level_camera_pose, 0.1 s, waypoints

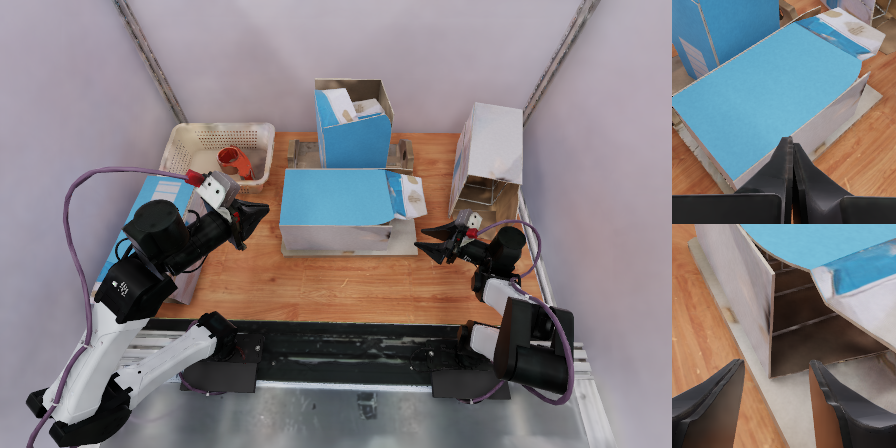R 204 788 421, -89 2 46, 45 -7 89, 36. L -149 559 364, 68 13 72, 73 1 -68, 0. Camera 952, -2 86 51, 100 2 0
R551697355411502546545493589036 L463640341568513572573501432000

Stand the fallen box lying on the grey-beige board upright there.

R545711361405503532531485594036 L463639341568511572573500431000
